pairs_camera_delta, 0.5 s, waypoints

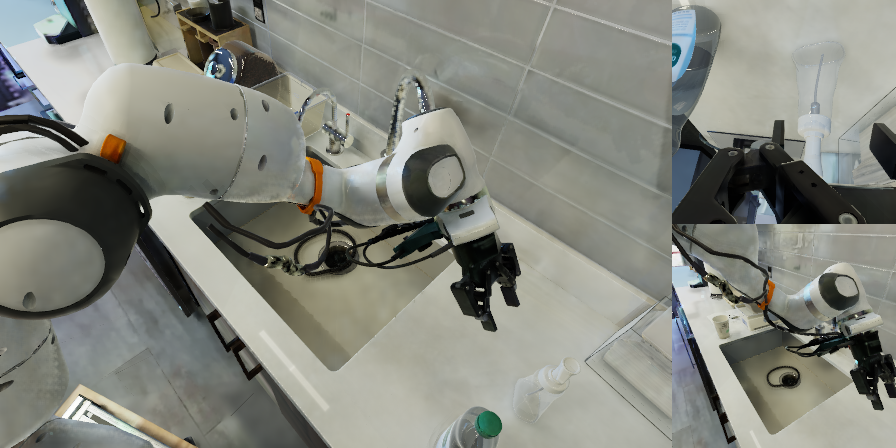R 269 147 634, 40 89 22, 74 -46 49, 66. Camera 762, 0 -63 -77

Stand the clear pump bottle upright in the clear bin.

position x=+48 y=+17 z=-7 rotation rx=+0.9 ry=+13.2 rz=+7.3 grip=+6
